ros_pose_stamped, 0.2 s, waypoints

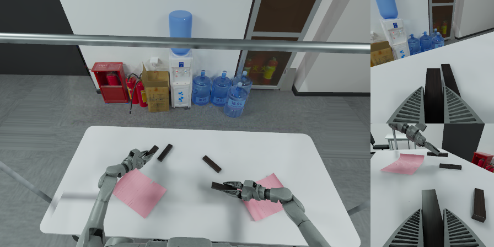R 414 -228 95, 34 81 -49, 93 -36 5, 40. L 647 264 90, 74 -44 -51, -52 -85 -1, 37. Camera -81 17 1239, 66 0 -75, 2 -100 1
right_pose: {position: {x: 0.4145, y: -0.2276, z: 0.0946}, orientation: {x: -0.704, y: -0.497, z: -0.429, w: 0.270}}
right_gripper: {position: 0.0402}
left_pose: {position: {x: 0.6470, y: 0.2638, z: 0.0896}, orientation: {x: 0.837, y: -0.237, z: 0.477, w: 0.128}}
left_gripper: {position: 0.0366}

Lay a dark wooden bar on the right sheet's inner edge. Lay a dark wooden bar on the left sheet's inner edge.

right_pose: {position: {x: 0.4077, y: -0.2688, z: 0.0822}, orientation: {x: -0.761, y: -0.398, z: -0.454, w: 0.239}}
right_gripper: {position: 0.0234}
left_pose: {position: {x: 0.5694, y: 0.2497, z: 0.0849}, orientation: {x: 0.840, y: -0.239, z: 0.469, w: 0.133}}
left_gripper: {position: 0.0232}
